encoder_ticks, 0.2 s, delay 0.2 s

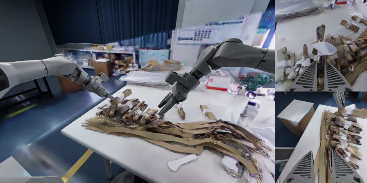R joints 0 -66 -78 -113 44 -49 59, 256 -103 240, 9 54 -84, 99 -16 0, 59. L joints -2 54 89 -77 -64 43 -34, 450 192 188, 41 -48 -77, -73 -68 4, 20. Base. Camera -239 24 608, 89 0 -46, -1 -100 -1
2043,1294,1163,766,2548,1496,2716,59,2030,2667,3066,1176,1316,2533,1658,20,0,0,2048

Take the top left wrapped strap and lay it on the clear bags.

2043,1294,1163,766,2548,1496,2716,60,1972,2656,3096,1142,1376,2557,1563,8,0,0,2048
